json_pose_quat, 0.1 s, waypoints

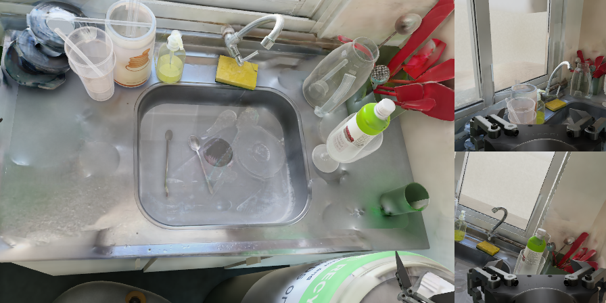R 344 -404 420, 91 37 -21, 42 -84 35, 103. L 347 336 398, 84 -50 -21, -51 -86 1, 99. Camera 137 48 988, 39 -14 -91, 25 -93 25
{"right": {"position": [0.344, -0.404, 0.420], "rotation": [0.006, -0.725, -0.285, -0.627], "gripper": 0.103}, "left": {"position": [0.347, 0.336, 0.398], "rotation": [0.171, 0.751, -0.205, 0.604], "gripper": 0.099}}

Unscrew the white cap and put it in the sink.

{"right": {"position": [0.371, -0.373, 0.437], "rotation": [-0.058, -0.679, -0.358, -0.639]}, "left": {"position": [0.378, 0.258, 0.402], "rotation": [0.183, 0.748, -0.214, 0.602], "gripper": 0.093}}
